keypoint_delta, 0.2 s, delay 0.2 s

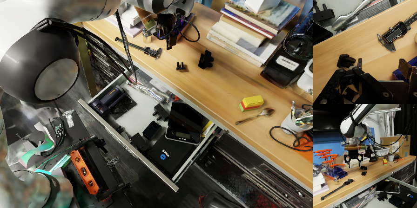R 27 604 608, 0 100 3, -38 -3 92, 72. Camera 1052, -1 88 47, 100 2 0

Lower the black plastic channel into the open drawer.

R533505465542497533462503451
